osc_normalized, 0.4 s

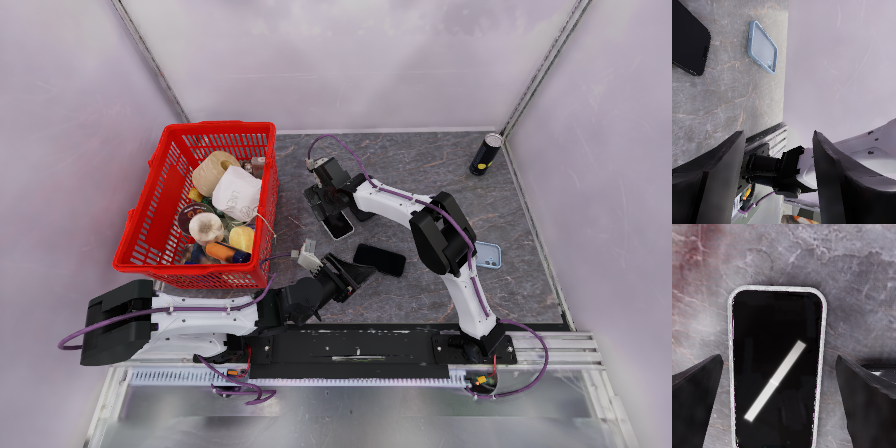R 410 64 42, 50 34 -80, 55 -83 -1, 83. L 146 -31 164, 69 -68 -24, 4 -30 95, 48. Camera -109 17 851, 49 3 -87, 1 -100 -3

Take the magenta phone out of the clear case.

[-0.001, 0.000, 0.004, -0.007, 0.009, 0.006, -1.00, 0.000, 0.000, 0.000, 0.000, 0.000, 0.000, -0.14]
